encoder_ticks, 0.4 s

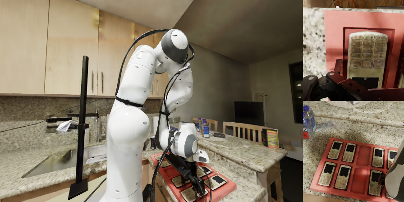R joints -14 17 -5 -166 -29 186 27, 314 -67 34, 3 0 -100, 28 96 1, 83. Camera -126 -287 467, 65 76 5, 76 -65 -1
1884,2243,1988,159,1713,4159,2358,83

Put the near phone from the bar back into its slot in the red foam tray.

1680,1927,2382,131,2208,3853,2037,86
